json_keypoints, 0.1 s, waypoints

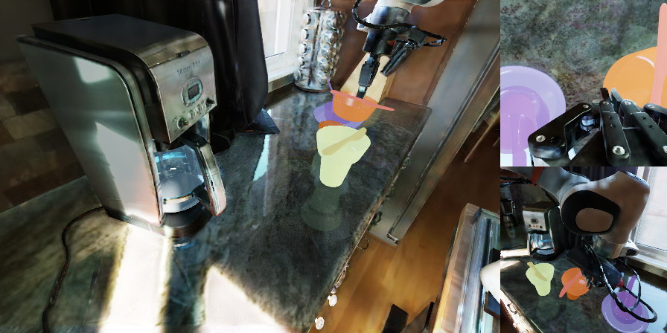R 473 -211 154, -2 26 -96, -12 96 26, 3. Camera 256 535 420, 52 -60 -61, -75 -66 1
{"arm": {"points": [475.8, -242.7, 269.8, 474.8, -222.0, 151.0, 472.2, -200.4, 157.0]}}

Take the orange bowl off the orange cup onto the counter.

{"arm": {"points": [431.9, -306.0, 217.5, 422.8, -285.2, 99.2, 415.6, -267.3, 104.6]}}
